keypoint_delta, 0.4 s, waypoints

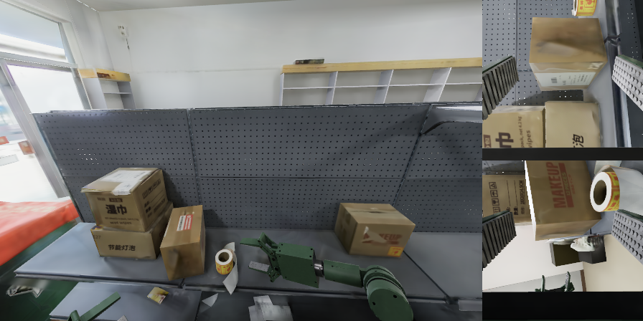R 2 479 388, -84 29 45, 26 96 -14, 85. L -333 524 268, 57 7 82, -4 100 -6, 85. Base. Head 0 23. Camera 633, -1 37 93, 100 2 0

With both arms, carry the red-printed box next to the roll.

L500500500500500501500500501 B520495500
